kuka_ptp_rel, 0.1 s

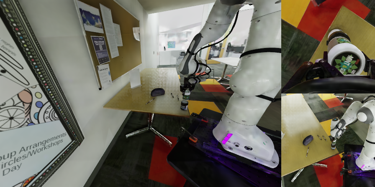R joints -16 7 -21 -151 6 158 -14, 339 -263 164, -1 0 -100, 48 88 0, 62. Camera 58 556 590, 66 -60 -45, -69 -72 -7

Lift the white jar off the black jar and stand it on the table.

PTP_REL {A1 -0.04, A2 -0.01, A3 0.03, A4 -0.06, A5 0.00, A6 0.05, A7 -0.02}
GRIP(20.9)
